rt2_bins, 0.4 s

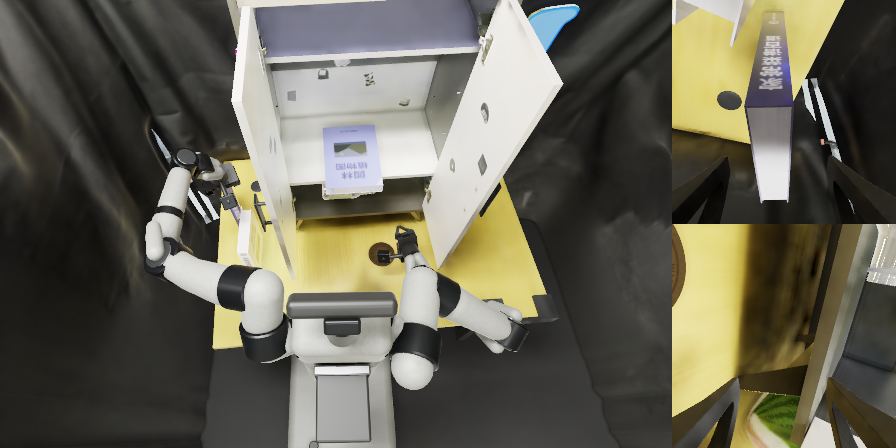R 423 -225 126, 88 16 -46, 43 19 88, 56. L 519 366 307, 21 12 -97, -40 91 2, 62. Camera -176 11 1321, 48 -1 -88, -3 -100 -1

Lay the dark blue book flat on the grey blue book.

0 128 128 128 128 128 128 96 139 133 93 128 126 128 78
